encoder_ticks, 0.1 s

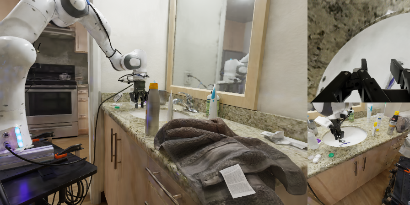R joints 12 36 -18 -98 13 133 89, 671 -45 22, 1 0 -100, 98 -21 1, 43. Camera -217 -814 224, 80 59 -15, 60 -80 4
2188,2454,1840,928,2198,3557,3063,43

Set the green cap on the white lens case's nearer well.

2230,2386,1842,869,2171,3554,3052,48
